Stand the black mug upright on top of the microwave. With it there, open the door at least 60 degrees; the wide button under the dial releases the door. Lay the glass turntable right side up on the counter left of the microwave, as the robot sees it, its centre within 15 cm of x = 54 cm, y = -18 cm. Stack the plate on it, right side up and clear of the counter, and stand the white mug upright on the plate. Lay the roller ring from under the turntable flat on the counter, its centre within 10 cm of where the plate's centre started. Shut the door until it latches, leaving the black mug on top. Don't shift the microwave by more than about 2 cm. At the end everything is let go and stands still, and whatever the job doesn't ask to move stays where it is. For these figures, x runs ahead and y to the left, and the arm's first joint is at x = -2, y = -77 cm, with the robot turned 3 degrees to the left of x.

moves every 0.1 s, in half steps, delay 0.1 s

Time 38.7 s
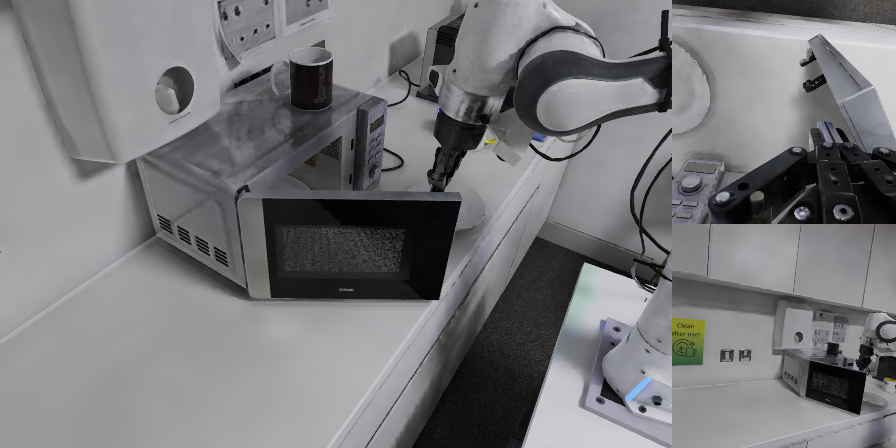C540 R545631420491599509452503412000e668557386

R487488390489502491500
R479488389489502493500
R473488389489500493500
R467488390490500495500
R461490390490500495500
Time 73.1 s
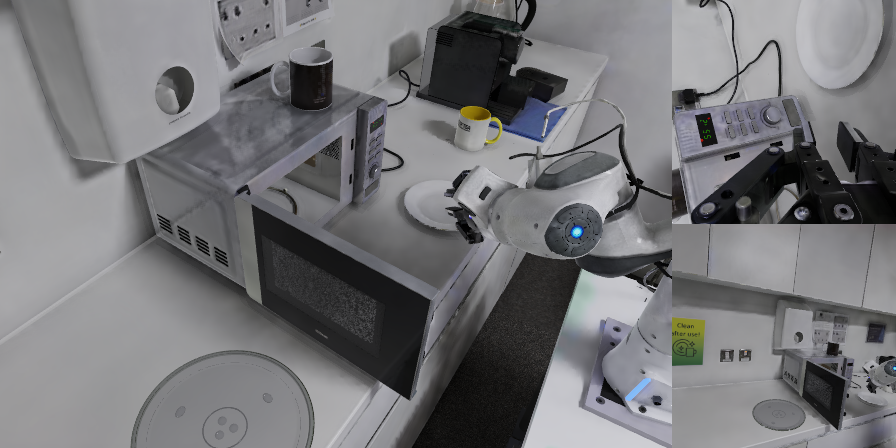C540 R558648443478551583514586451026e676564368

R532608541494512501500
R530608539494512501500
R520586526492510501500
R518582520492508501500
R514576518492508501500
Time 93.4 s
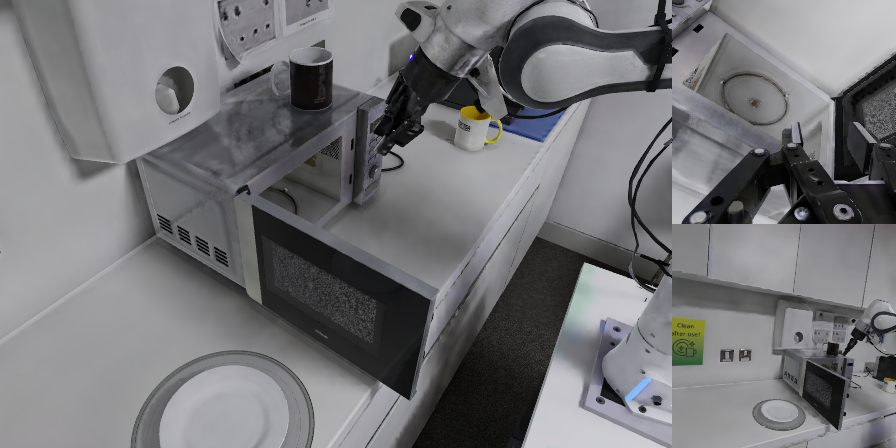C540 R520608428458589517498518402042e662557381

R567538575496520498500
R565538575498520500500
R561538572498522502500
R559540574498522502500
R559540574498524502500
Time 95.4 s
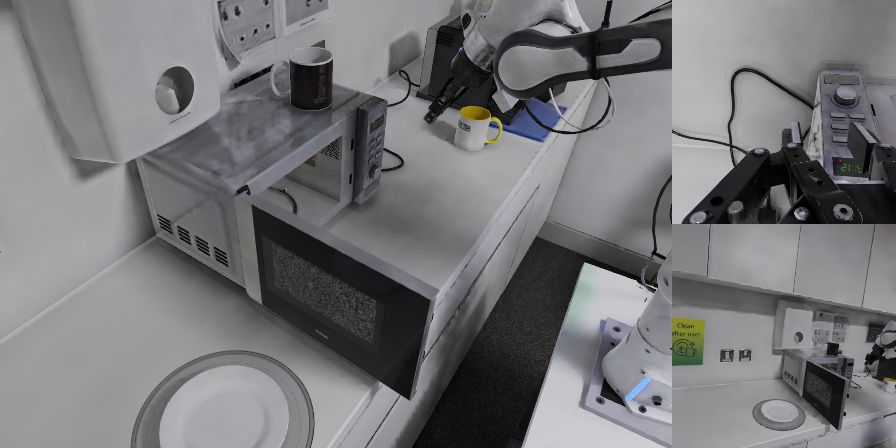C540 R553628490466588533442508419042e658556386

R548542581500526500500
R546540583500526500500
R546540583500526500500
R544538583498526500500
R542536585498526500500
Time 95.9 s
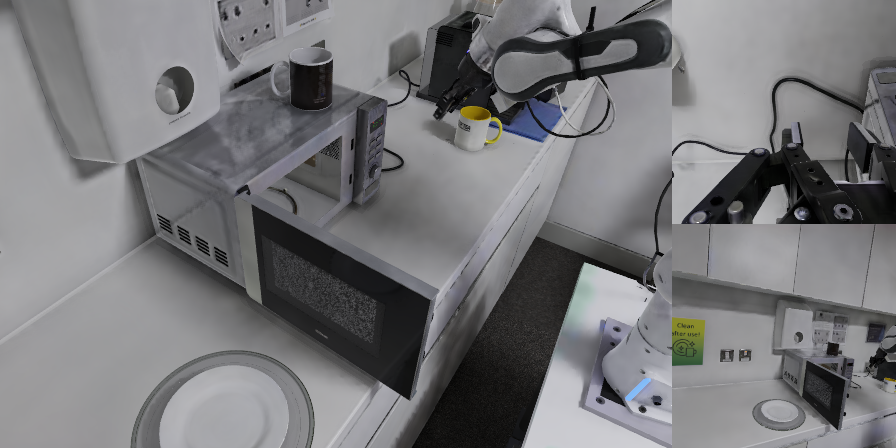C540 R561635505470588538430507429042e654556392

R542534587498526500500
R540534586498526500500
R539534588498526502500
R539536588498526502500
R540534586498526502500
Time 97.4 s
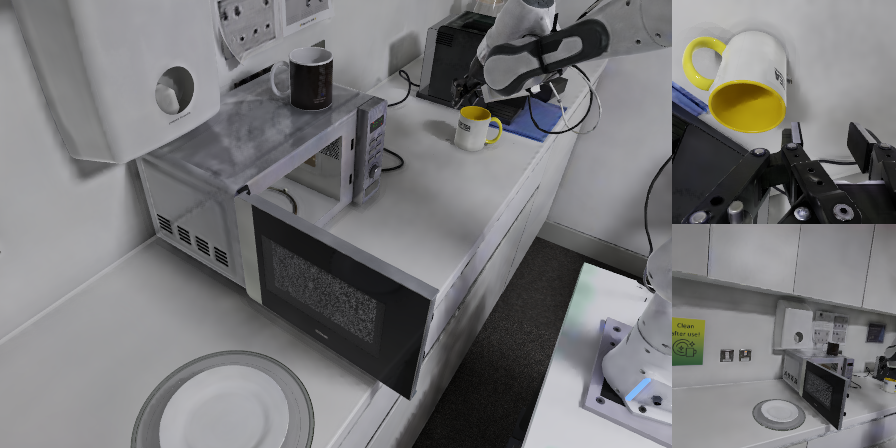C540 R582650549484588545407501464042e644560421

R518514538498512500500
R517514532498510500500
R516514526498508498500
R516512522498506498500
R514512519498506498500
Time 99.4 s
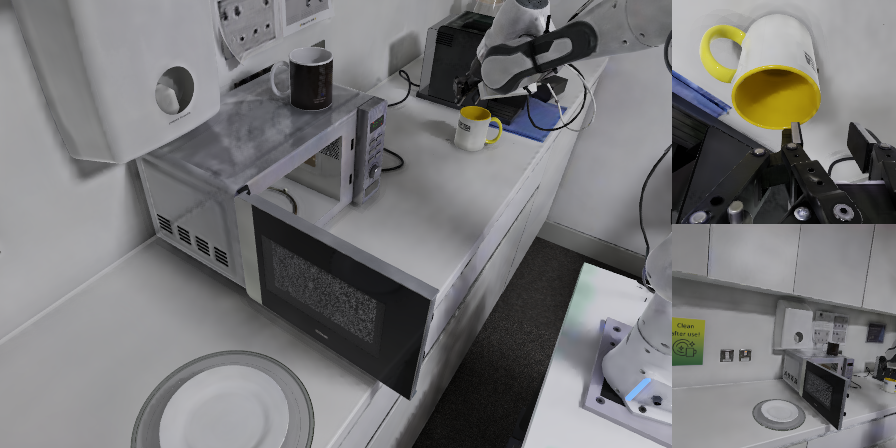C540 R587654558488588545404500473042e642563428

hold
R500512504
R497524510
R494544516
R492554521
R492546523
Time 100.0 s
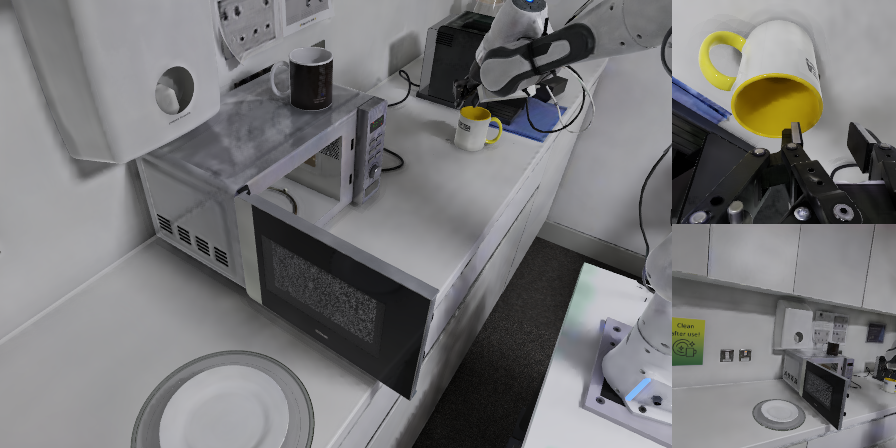C540 R587657558488589544404501473042e642564429

R492540523506500505500
R494534520506500505500
R494528516506500503500
R495522514506498503500
R495518512506498503500
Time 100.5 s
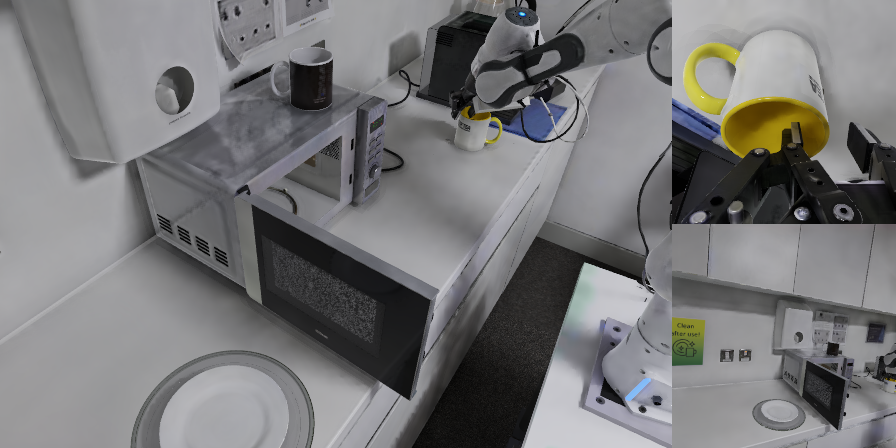C540 R586665560489590543404500473042e640566434

R495518512506500503500
R497518512508500503500
R497518510508500503500
R497516510506498503500
R499510508506498503500
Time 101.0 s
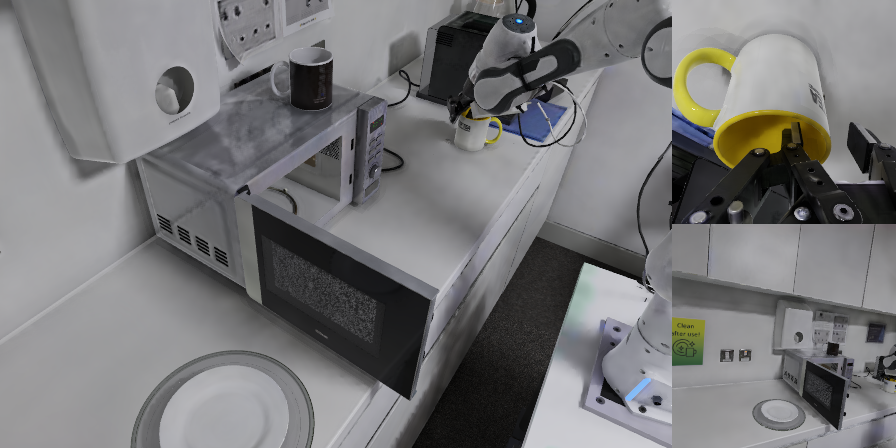C540 R586669560489590543404501473042e640567436

R499504506506498503500
R499500508506500503500
R499498506506500503500
R499498506506500503500
R502500504
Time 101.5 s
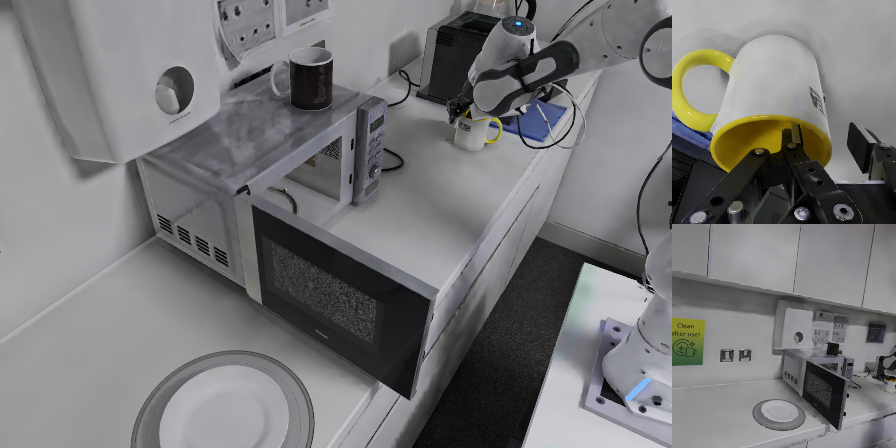C540 R586669561488589544404500473042e639568436

hold
R500504496
R499502494
R499500494
R500500496
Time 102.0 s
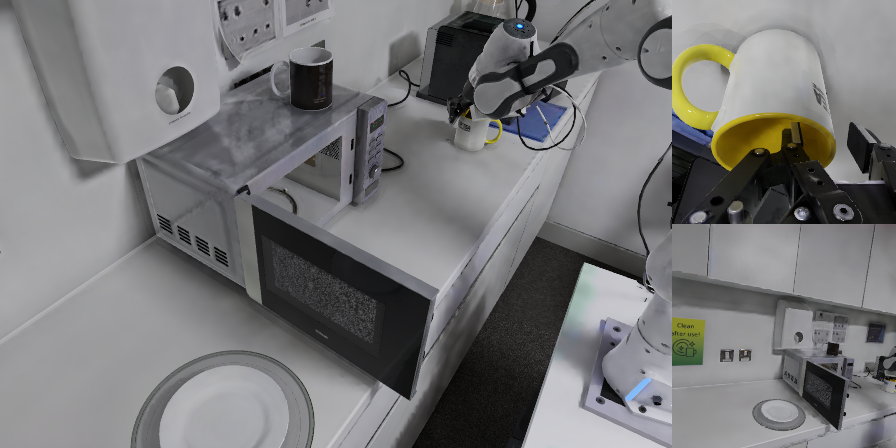C540 R586670562488588545404500473042e639568437

hold
R502498498
R502498498
R500496498
R500496498
R500496498
R500496498
R500496498
R500498498
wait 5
R500500498500500500460
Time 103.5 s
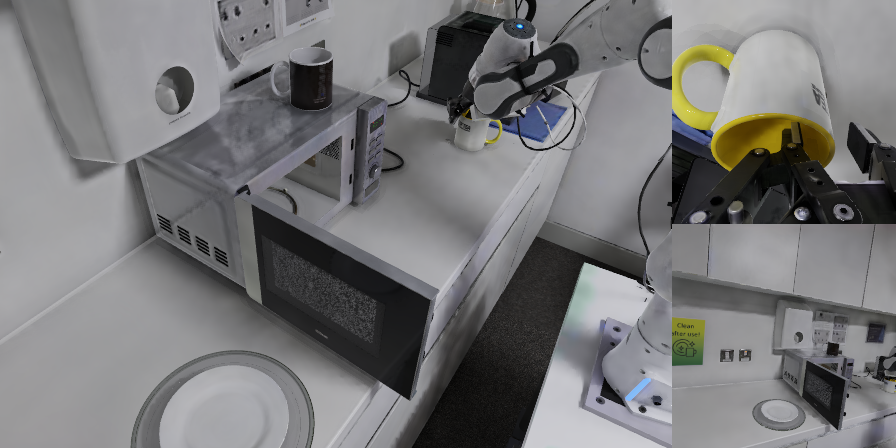C540 R586670561488588545404500473042e639568436

R500500498500500500460
R500498498500500500461
R500498498500500500471
R500498500500500500480
R500500500500498500489
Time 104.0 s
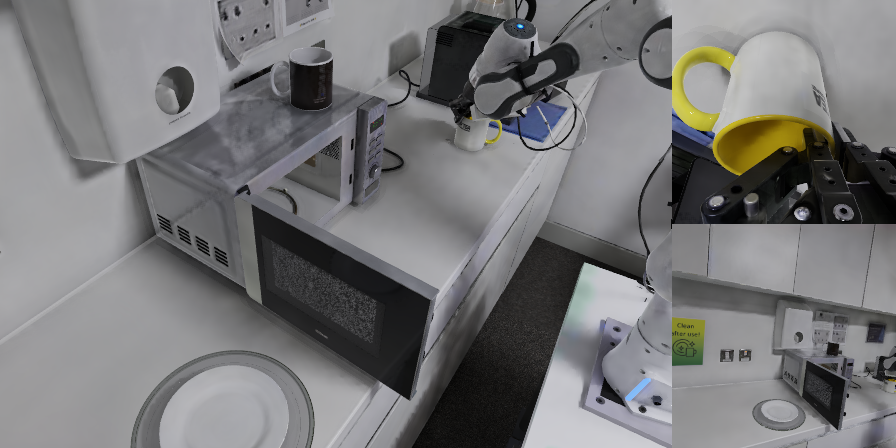C540 R586669561488588545404500473009e639568436

R497470494500498500491
R493440487500496500491
R482426462500492500491
R474422439500488500491
R470428423498486500491
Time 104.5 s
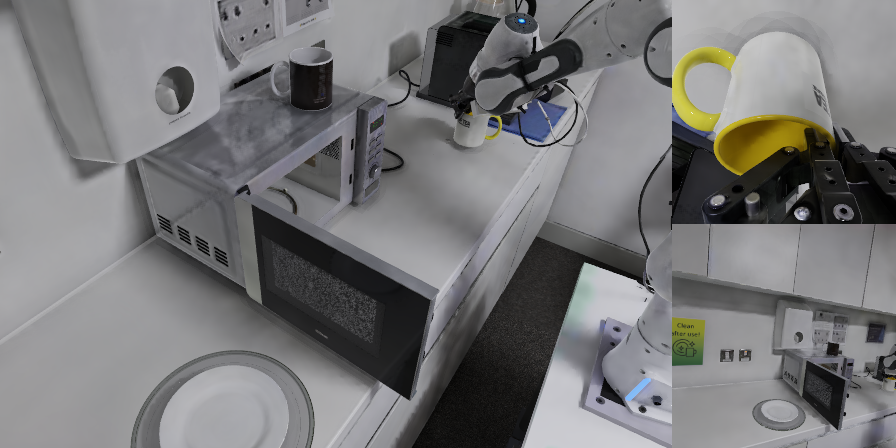C540 R584664560487588546404500472009e640566433

R469438410498484500491
R469444408498482498491
R471448411498482498491
R471448411498482498491
R471446411498480498491
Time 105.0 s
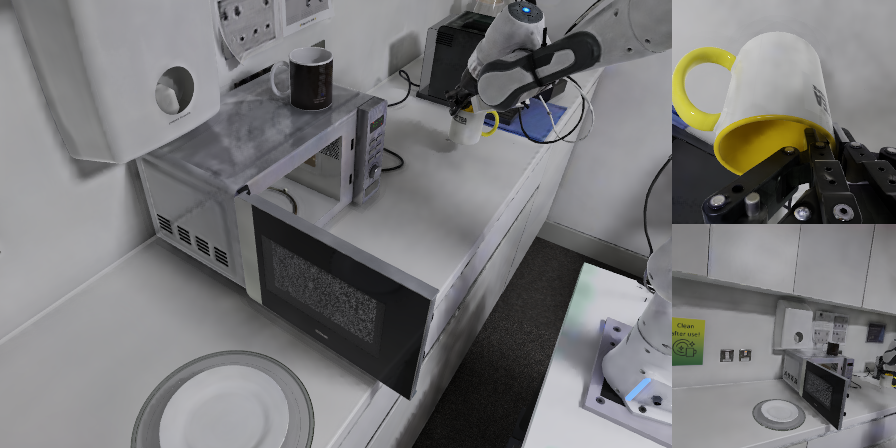C540 R577656545483588545406499465009e643561421

R471446413498480498491
R471444413498480498491
R471442413498480498491
R470444417500482498491
R470442417500480498491
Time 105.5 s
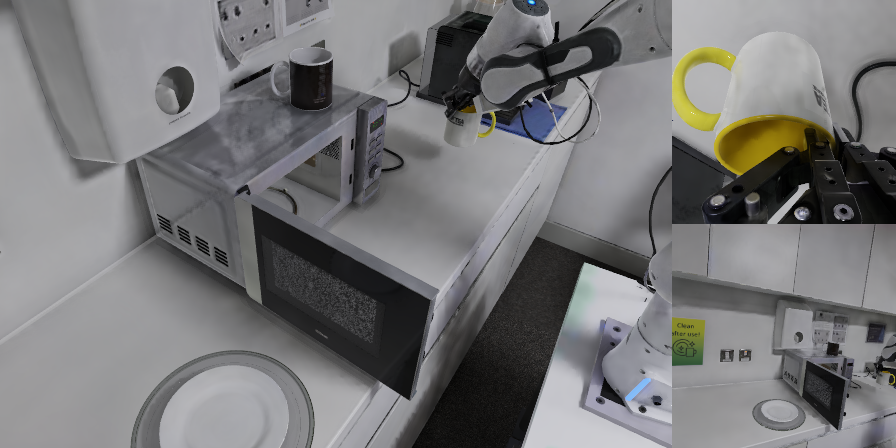C540 R571648529479588542410500457009e646557410

R468444414500480500491
R468444416500480500491
R468442416500480500491
R466442416500480498491
R468442418500480498491
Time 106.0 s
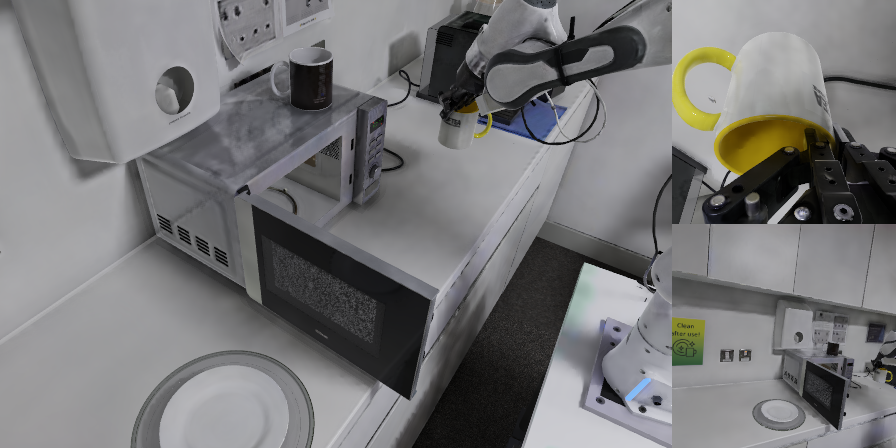C540 R564641514475588540414499448009e651556399

R466442416500480498491
R466442416500480500491
R466442418500480500491
R464442418502480500491
R464442418502480500491
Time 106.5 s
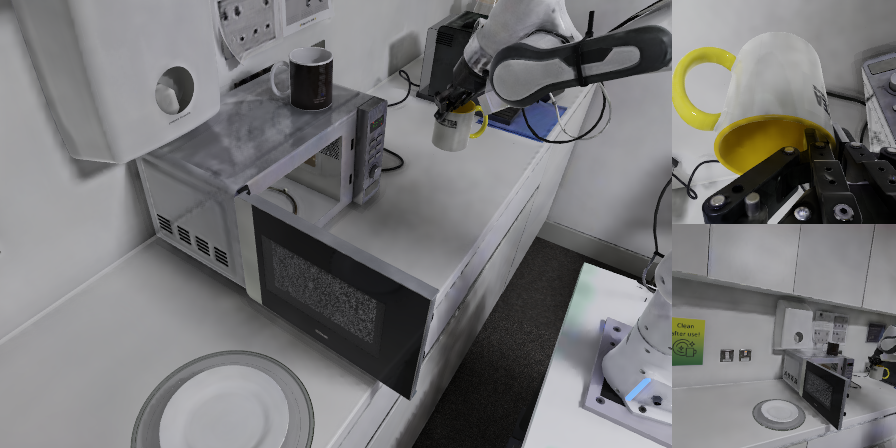C540 R558634499472588537419499441009e656556390

R464442418502480500491
R464442418500480500491
R464440418500480500491
R464442420500480500491
R462440420500478500491
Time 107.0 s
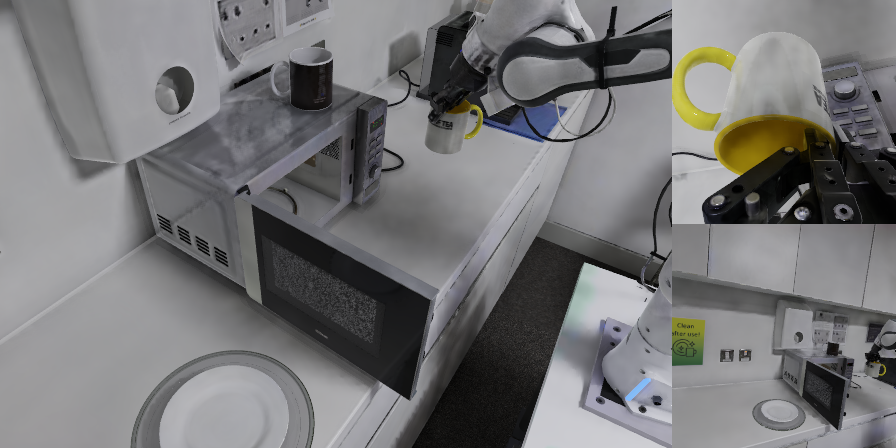C540 R552627483469588535425499434009e661557383

R460440418500478500491
R458438419500478500491
R456436419502478500491
R454432421502478500491
R453432423500480500491
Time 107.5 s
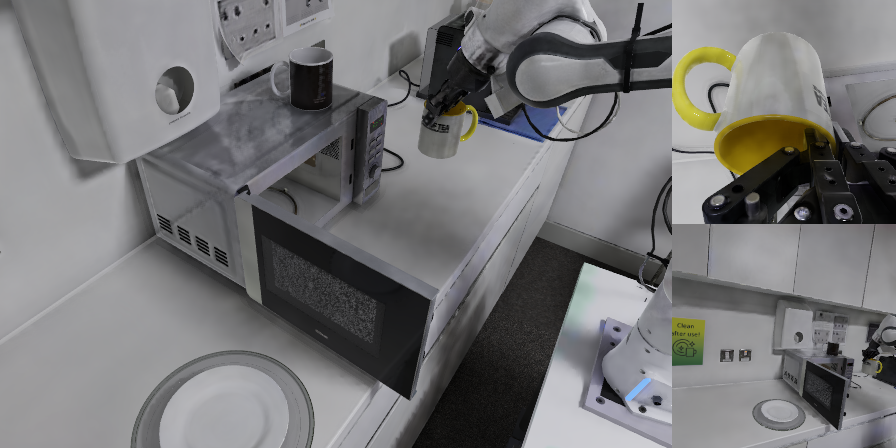C540 R546620468465588532432500427009e666558379

R452432421500480500491
R450432421500480500491
R450434421500480500491
R450434419498480500491
R448434416498482500491
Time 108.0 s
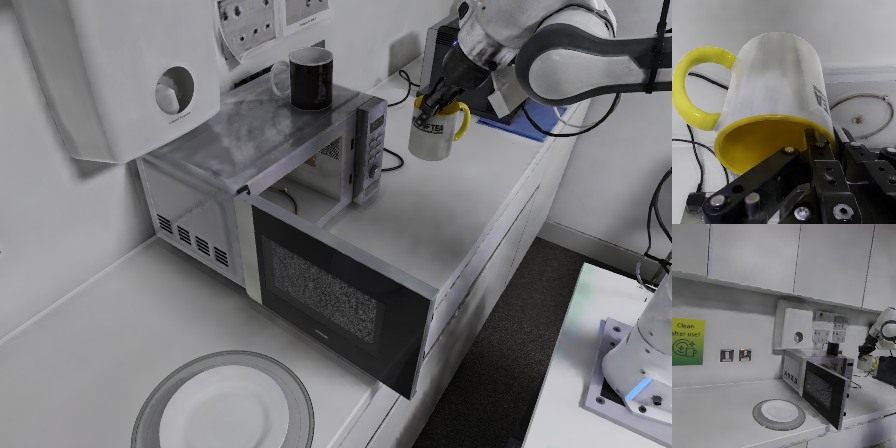C540 R539612452462588529441501420009e669559377

R448434418498482500491
R446436418498482500491
R444438416498482502491
R444442418496484502491
R440444416496484500491
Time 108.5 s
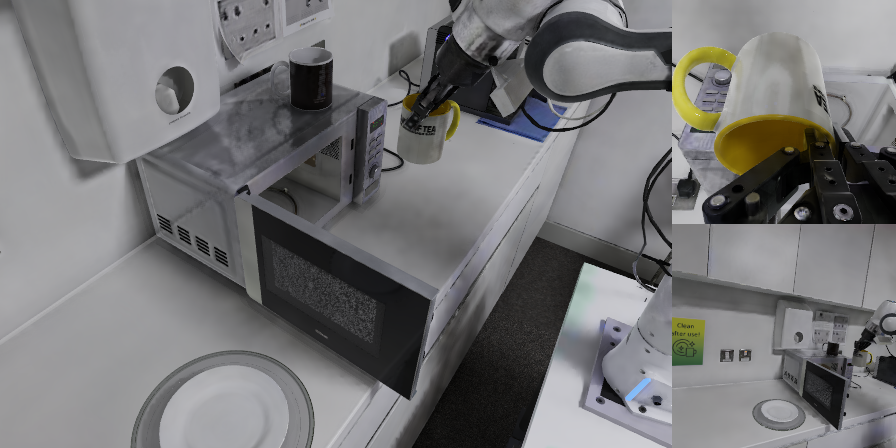C540 R533605438460588526448501414009e669559376

R436448415496484500491
R432450417496484500491
R428454416496482500491
R426456416496482500491
R426456418496482500491
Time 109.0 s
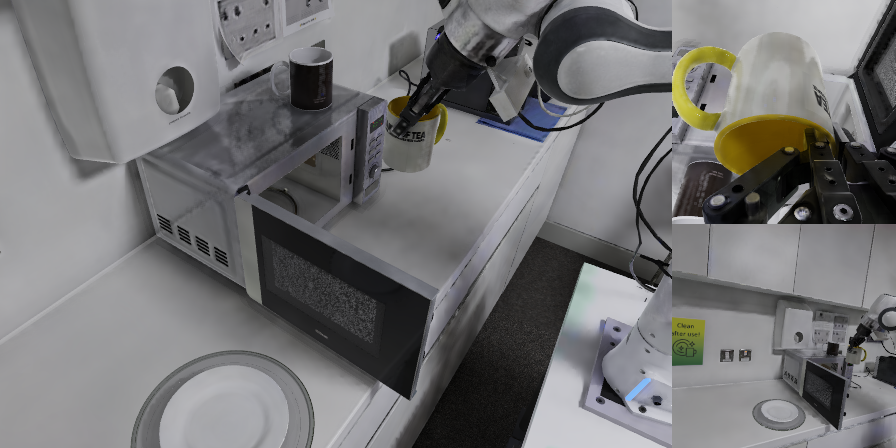C540 R524600421457588522457502410009e668559377

R424458418496484500491
R424460420496484500491
R423462422496484498491
R421464424496484498491
R419464424498484498491
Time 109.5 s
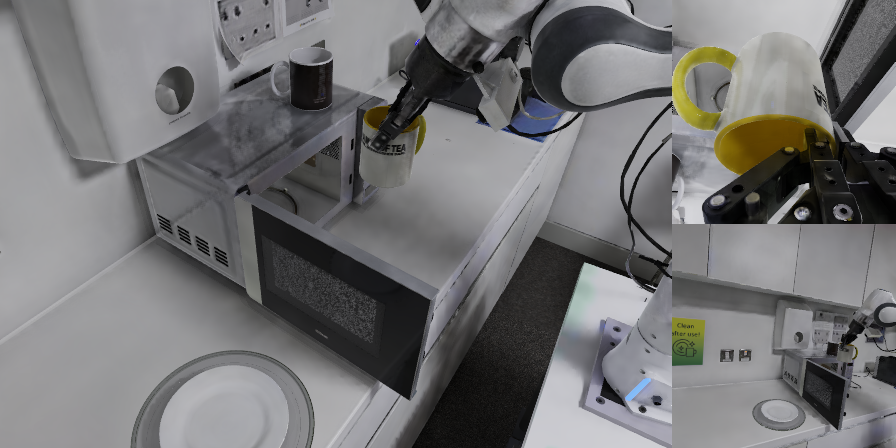C540 R516597407455588517465500406009e663558379

R419466428498484498491
R417468425498484498491
R417470425498484500491
R417472427498484500491
R415474427498484500491
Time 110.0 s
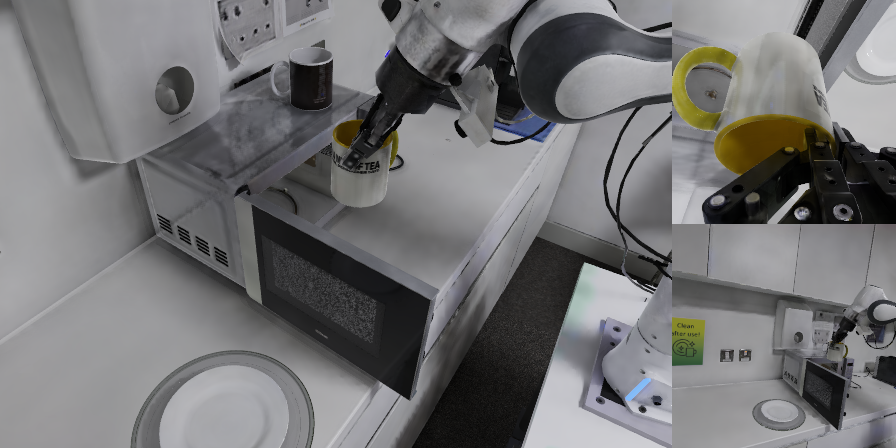C540 R505596391454588513474501403009e653557384

R413474427496484500491
R415474429496484500491
R413474429496484500491
R413474429496484500491
R414474431494484499491
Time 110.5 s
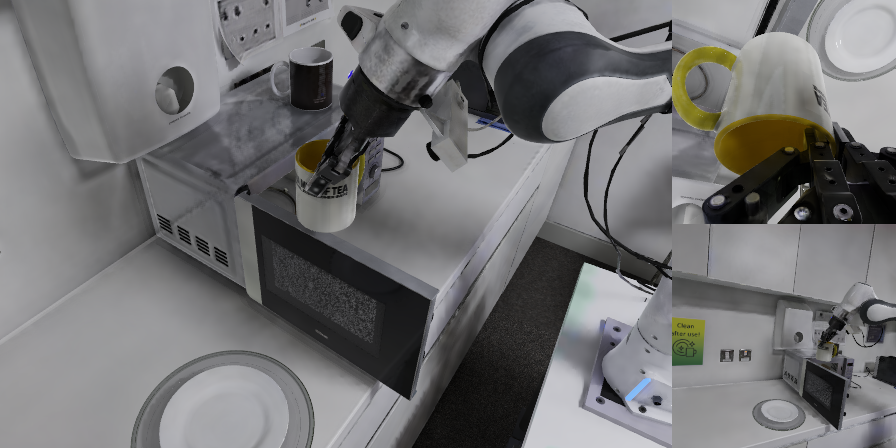C540 R495596377453588510483502402009e643557389

R414482431494484499491
R412488433494486499491
R414494435494486499491
R416508437492488499491
R420518440492488499491
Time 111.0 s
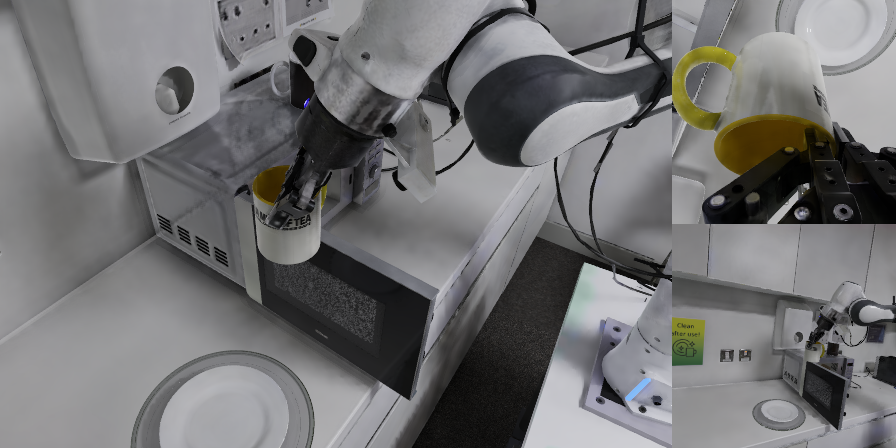C540 R483598361453588506493503400009e627561394

R423524446494490499491
R428536453494490499491
R432544457494492499491
R435548463494494499491
R439554470494494503491
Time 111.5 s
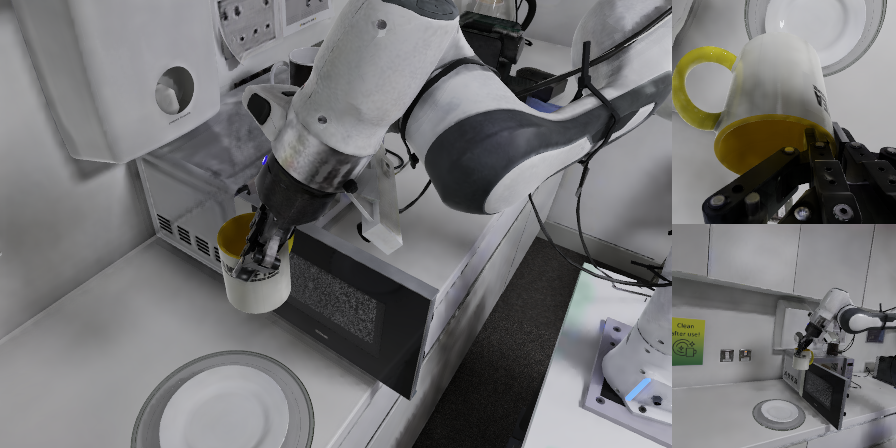C540 R476608351455589502500502400009e616566396

R440560474493496505491
R444562480495496506491
R449568485495498506491
R453572485497498506491
R455572485497498506491
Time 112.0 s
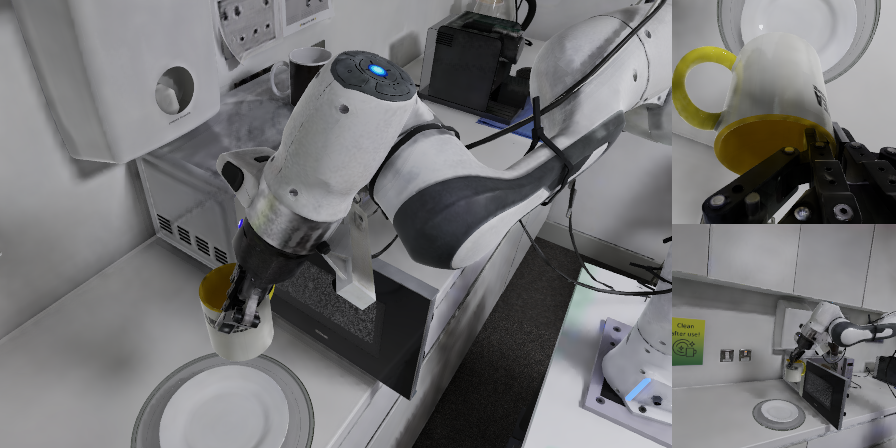C540 R470625344456590499504501400009e608572396

R457574486497498506491
R457574486497498508491
R457572486497498508491
R459574488497498506491
R459576490497498506491
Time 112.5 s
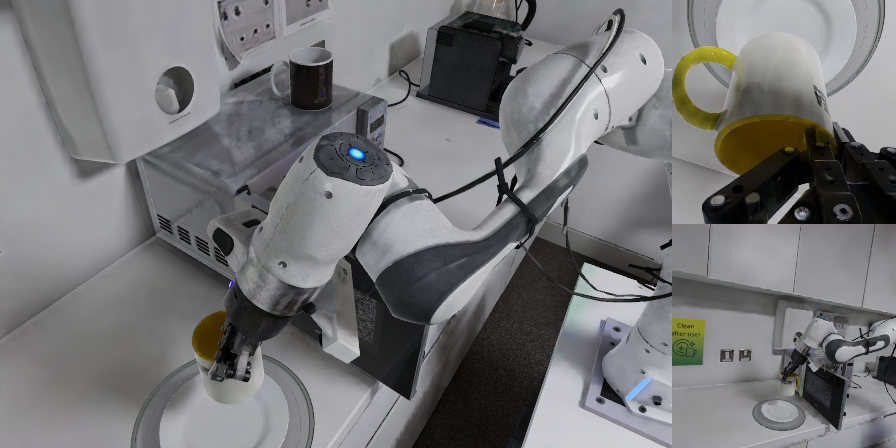C540 R467640340456590498506501400009e602576396

R461576492497500506491
R462572496497500506491
R468562501497502506491
R469550505499502508491e481522492
R471538507499502508491
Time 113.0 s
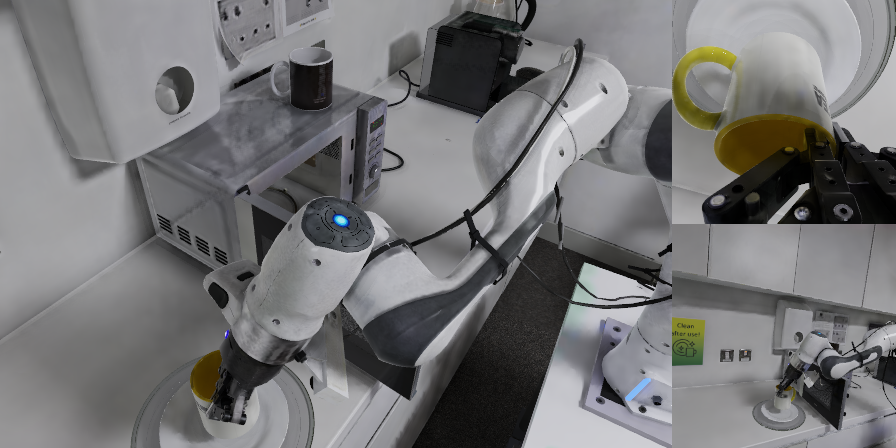C540 R465656337456590497508500400009e597581395

R475526508499502508491
R477514508499502506491
R477510510499502506491
R477508512499502506491
R475508512497502506491
